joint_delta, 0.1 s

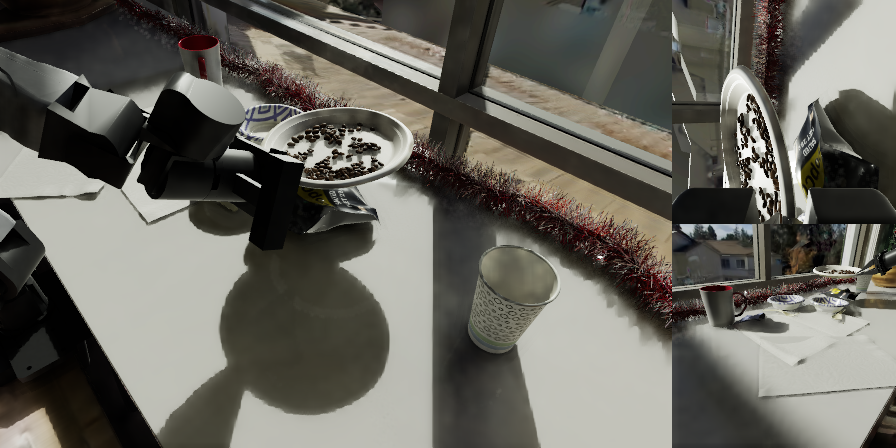R joints -43 76 46 -3 -34 59, 339 -144 130, 89 -6 -46, -46 -15 -88, 5. Camera 58 -543 476, 51 53 -67, 74 -67 3

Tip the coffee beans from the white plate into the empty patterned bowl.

R574551542533548498495
